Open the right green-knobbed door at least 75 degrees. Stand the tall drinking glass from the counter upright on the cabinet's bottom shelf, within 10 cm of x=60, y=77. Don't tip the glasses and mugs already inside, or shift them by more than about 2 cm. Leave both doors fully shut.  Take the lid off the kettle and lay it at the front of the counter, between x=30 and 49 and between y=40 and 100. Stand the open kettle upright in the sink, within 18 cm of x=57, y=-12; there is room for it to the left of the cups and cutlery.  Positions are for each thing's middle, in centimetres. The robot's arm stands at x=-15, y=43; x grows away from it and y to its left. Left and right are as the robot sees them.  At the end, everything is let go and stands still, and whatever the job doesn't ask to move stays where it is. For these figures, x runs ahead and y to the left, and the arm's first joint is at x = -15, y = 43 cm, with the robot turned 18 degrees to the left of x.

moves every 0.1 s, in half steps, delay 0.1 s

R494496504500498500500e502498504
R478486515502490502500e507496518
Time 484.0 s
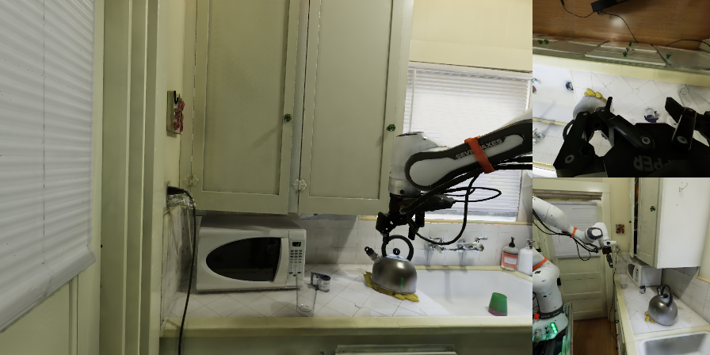C502 R609554455511597523402514484088e671468343

R455470531506476504500e511490538
R426452554510462506500e516484564
R402438577514448506500e513480590
R379430596516440504500e501478614
R361430610520432499500e484480631
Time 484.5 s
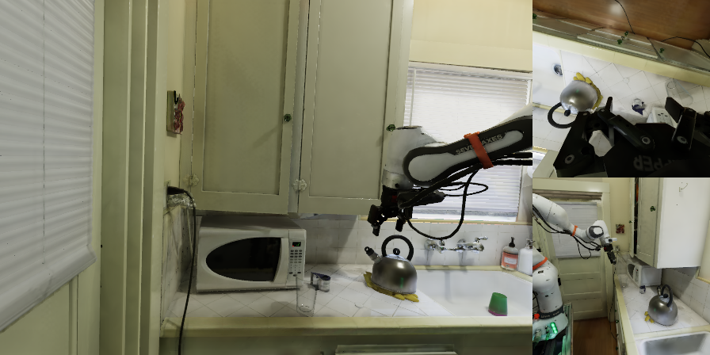C502 R600547461503595530406513467088e673467350

R346432623526428493500e462486641
R332438629532424487500e438492640
R320440630539424481500e416502631
R310442622545424475500e395510615
R303438608551424470500e381518594
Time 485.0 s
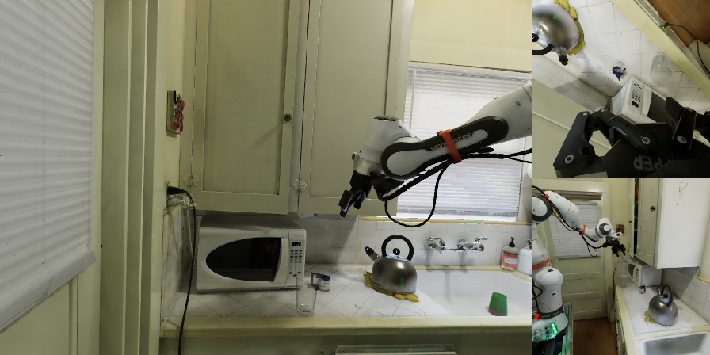C502 R572535480488588546430525433088e668465370

R301430590557426466500e372524570
R304422570561430464500e371530548
R311416548561436464500e379532528
R325414525559442466500e386532509
R342412509555450470500e400530493
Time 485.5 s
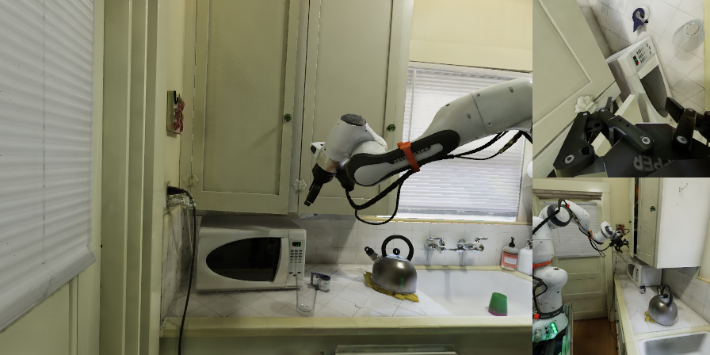C502 R538525490478572566470559425088e650468381

R370416498549460474500e418526487
R410434501537472481500e440520488
R448454510526484487500e462514493
R476468517516492494500
R491476518510494496500
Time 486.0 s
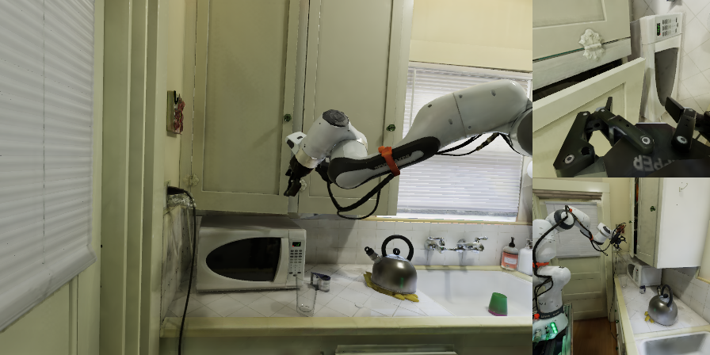C502 R519515488472560575493577436088e638472380

R494480516508496496500
R494484512506496498500
R494486508506496498500
R494488506
R496492504
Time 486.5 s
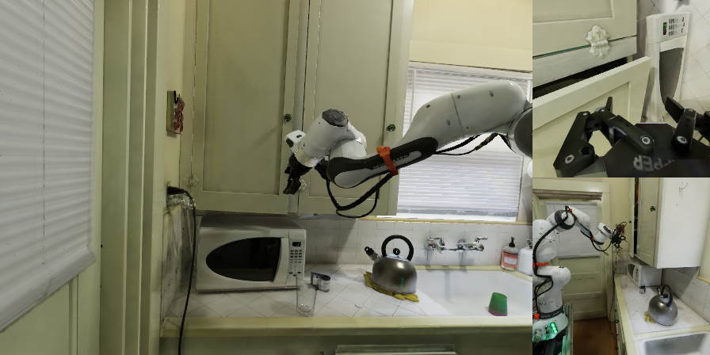C502 R518513490471558576495578438088e638472380

R498496502
hold
hold
hold
R498500516500500500493
R495502532500500500493
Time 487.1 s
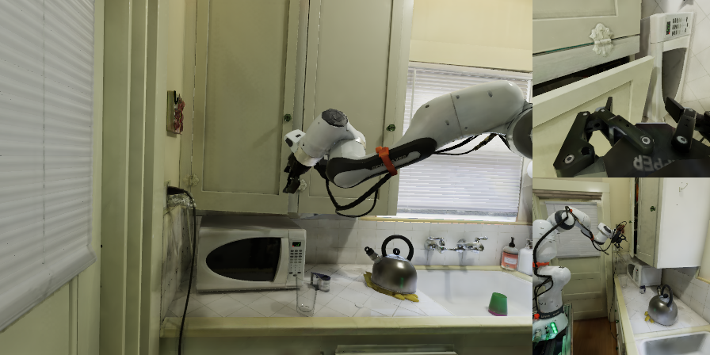C502 R518513490471557577496579439087e637472380

R490502558500502500485
R484506579498502502490
R481508593498502502482
R477508597498500502490
R477508583498500502487
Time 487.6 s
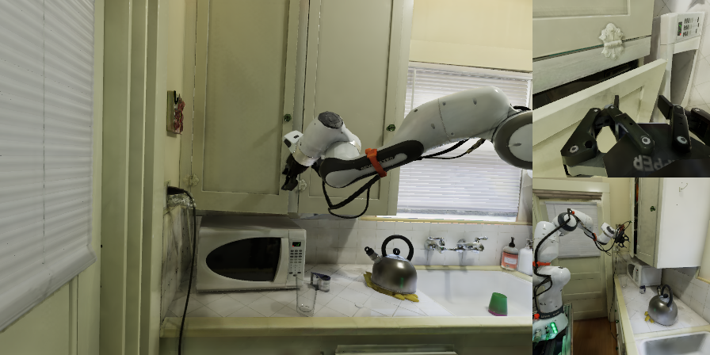C502 R517512499472557577496580440068e632475382

R476508571498500502495
R482506551
R483504537
R487502524
R491502518494500502500
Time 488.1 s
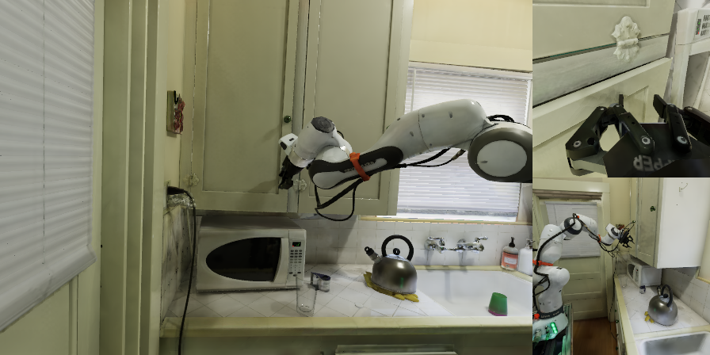C502 R515513511472556578496581441055e625481387

R494502516494500502500
R496504514494500502500
R498504510494500502500
R498504508494502502500
R498504504494502502500
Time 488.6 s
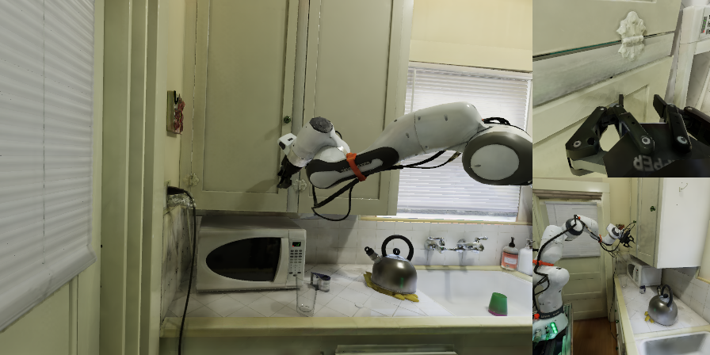C502 R514513513472556578497581441055e623482389

R500506504494502502500
R502508504492502502500
R502506504494502502500
R504504504
hold
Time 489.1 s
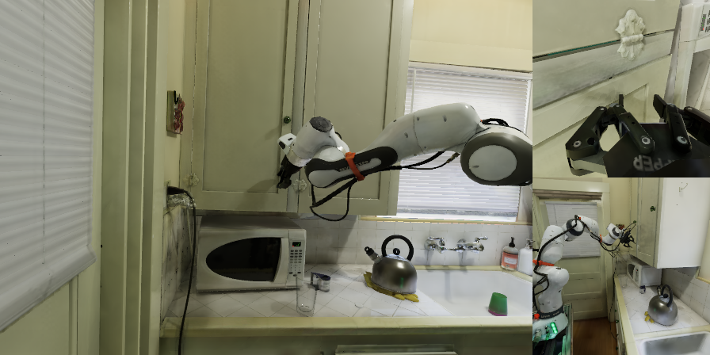C502 R514513514471557577495580440055e623483390

hold
hold
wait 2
R511496480
R525492463
R558478422
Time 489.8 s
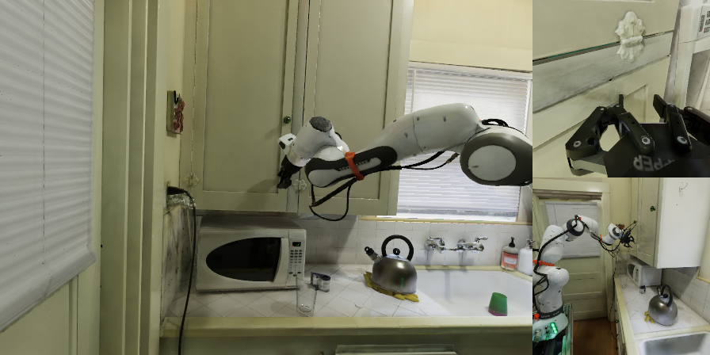C502 R514513514472557577495579439055e624482389

R595468385
R638450378502504500500
R673444383502508500500
R693440414504510498500
R700440442506510498500
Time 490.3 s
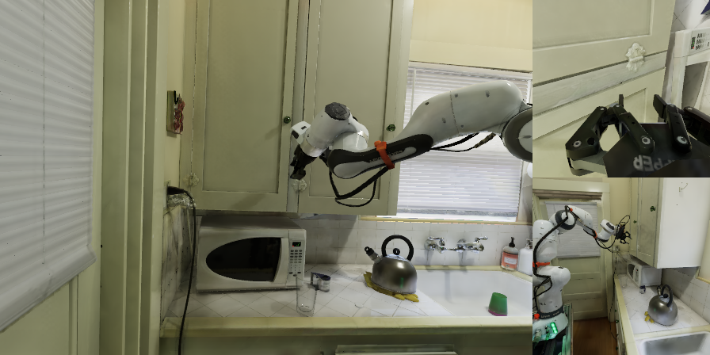C502 R529500502477551583496584446055e640472382

R695440462510510498500
R687440472512512498500
R679438475514512498500
R673434479516512498500
R672430485520512497500
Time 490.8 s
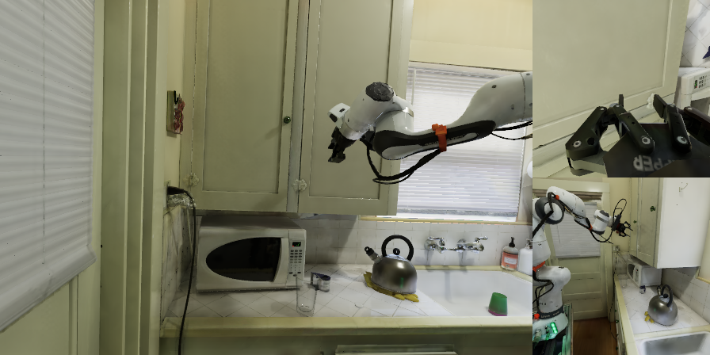C502 R564482501489544589495589455055e671466380

R672428489522510495500
R670428491522510493500
R670430491522510491500
R668428493522510491500
R666428493524510489500
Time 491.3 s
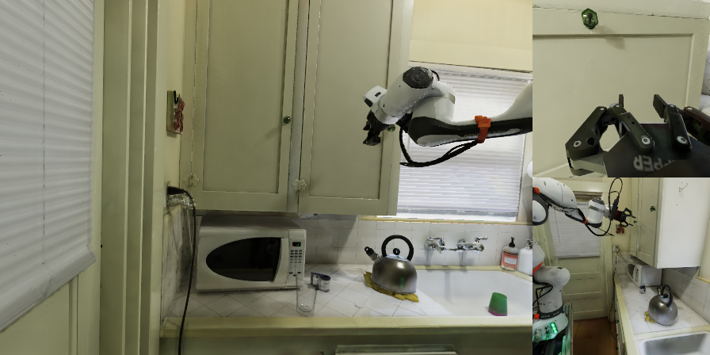C502 R594464502500533594494594467055e691468376

R650436495522510489500
R634446496520508489500
R596468495516506492500
R564486494512502494500
R528506493508500494500
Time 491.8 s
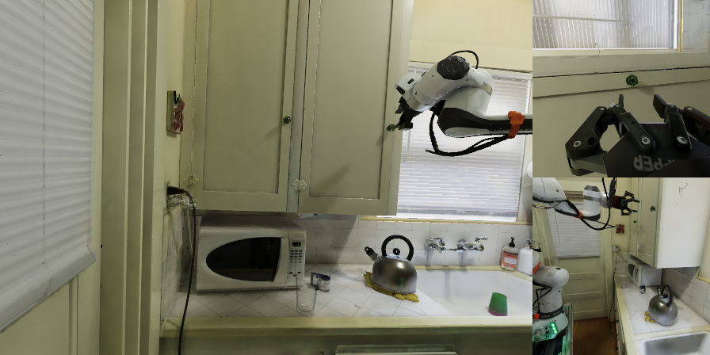C502 R624446503511521597496598480055e705473369

R504518494504498496500
R492524496504496496500
R490526496
R490526498
R492524498
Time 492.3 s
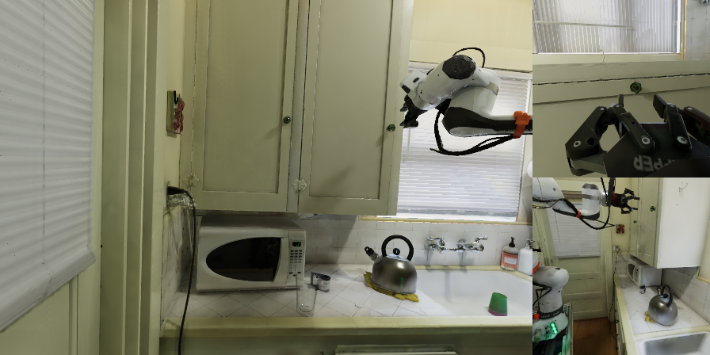C502 R629444503513518597497598482055e707474368

R492522498
R494514498
R496508500
R496502500
R496500502
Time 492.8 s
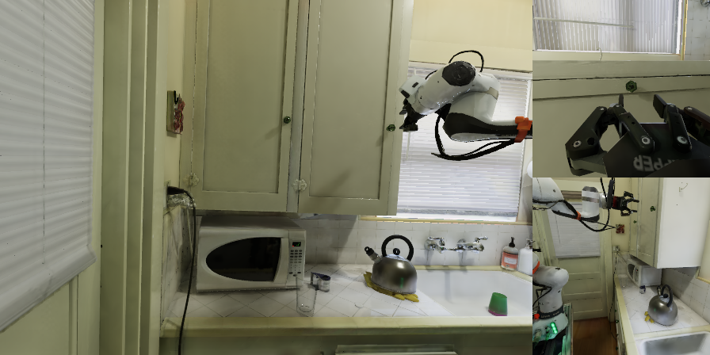C502 R628447502512517598499599483055e708474367

R498498504
R498498504
R498498504
hold
hold
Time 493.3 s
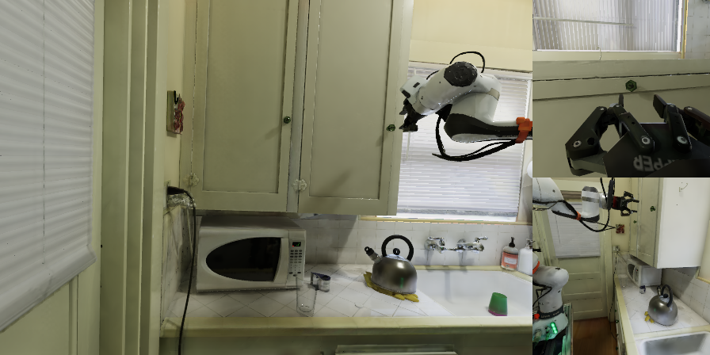C502 R628447502511517598498599483055e709475367

hold
hold
hold
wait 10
R503504518
R503508538
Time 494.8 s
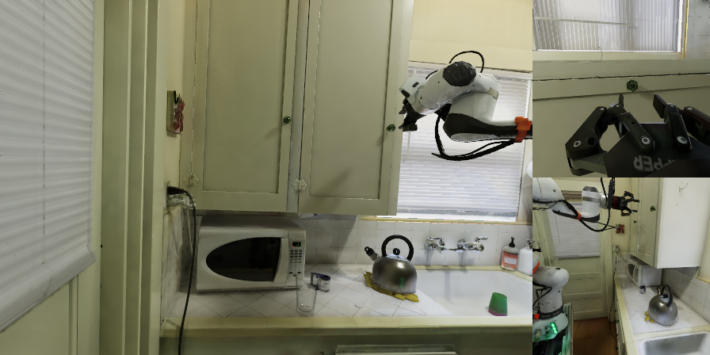C502 R628447503511517598498599483055e708474367

R506512568
R509514588
R507512598500502500496
R505510598
R500504580
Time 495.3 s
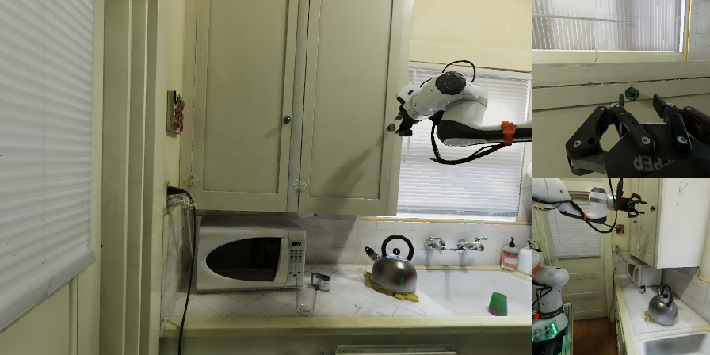C502 R630450516510518598498598482052e704473372

R498498560
R497494536
R497492518
R498494508
R498496504
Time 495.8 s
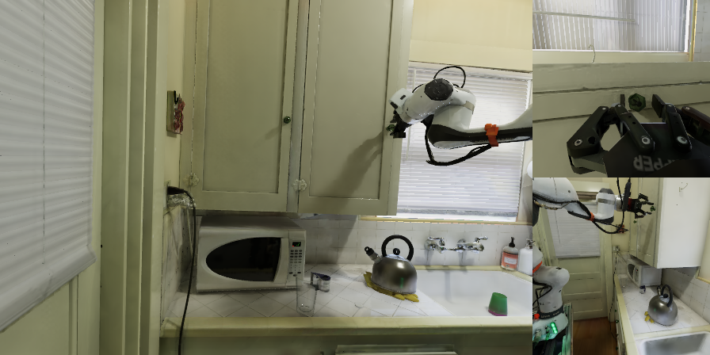C502 R630451525512518598498598482051e698471376

R500500502500498502495
R500502502500498500495
R500502502500500500460
R500502500500500500460
R500502500500500500460
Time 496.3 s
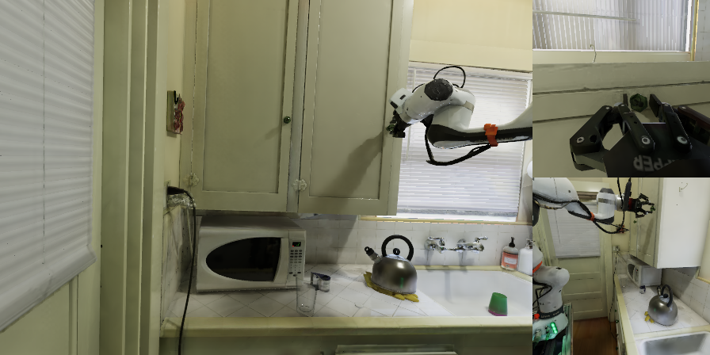C502 R630451525511517598498598483037e698470376

R500500500500500500468
R500500484502504500471
R501500468502508500471
R500500428504516500471
R497502390506524500490
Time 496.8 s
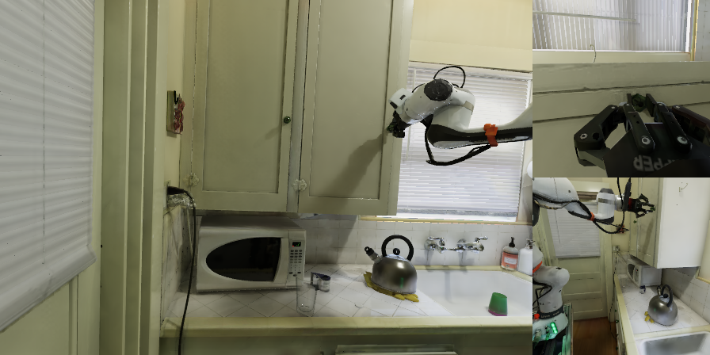C502 R630451525513517598498599483029e698470375

R489502348508532500490
R481502321510534500490
R466502311510534500490
R454502313510532498490
R443502324510532496490
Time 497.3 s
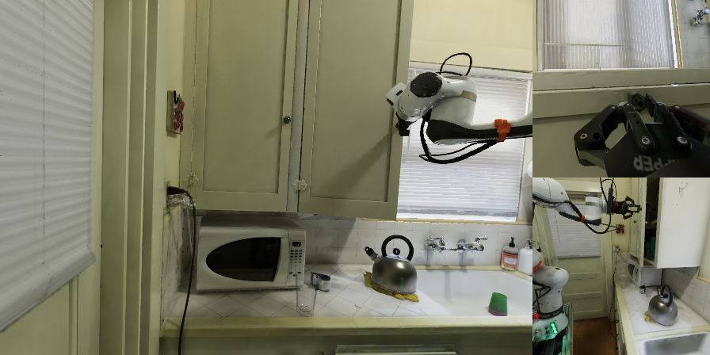C502 R628451501534513593495599487029e697470368

R435502330510532496490
R423502342508528494490
R417502352508526494490
R408502363506518496490
R400502371504512496490
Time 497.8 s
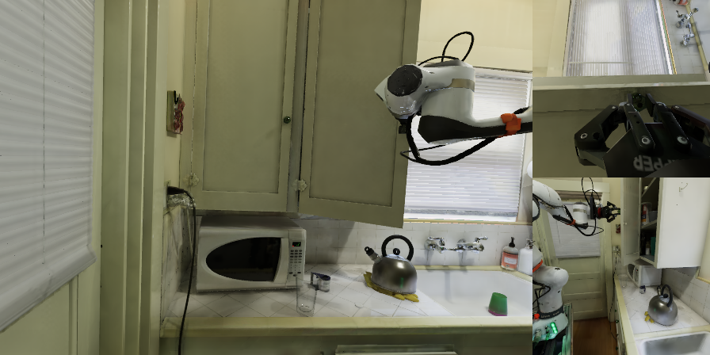C502 R616451472549506587496600495028e690467364

R392504379502508496490
R384504383502506498490
R375504392502500498490
R367504398502496500490
R359504408500492502490
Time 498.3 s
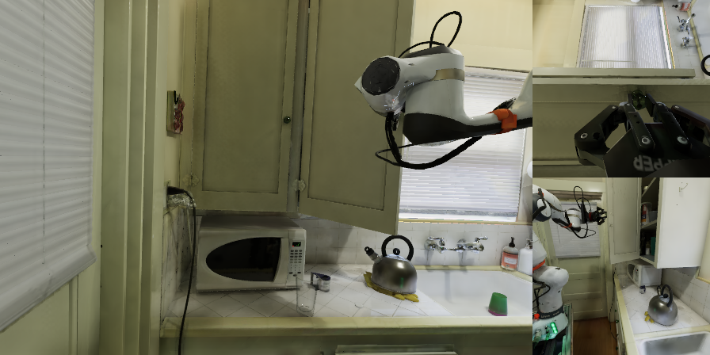C502 R594451448551499586501600500028e673465364

R353504414498490504490
R348504427498488504490
R342504435498488504490
R344504447498488502490
R347504457498490502490
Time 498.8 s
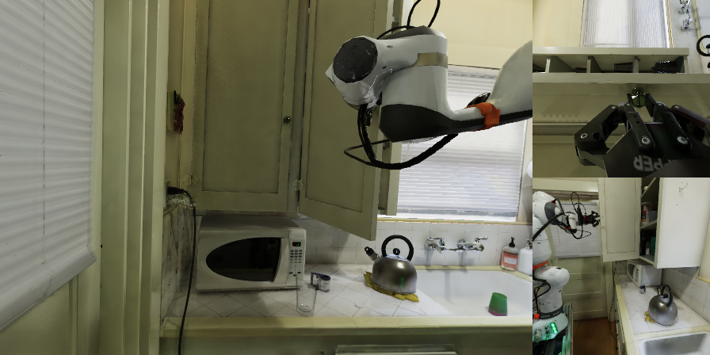C502 R567451434542499591501600501028e655466365

R367504470496492502490
R385504477496494500490
R412504487
R432504490494498500490
R454504493
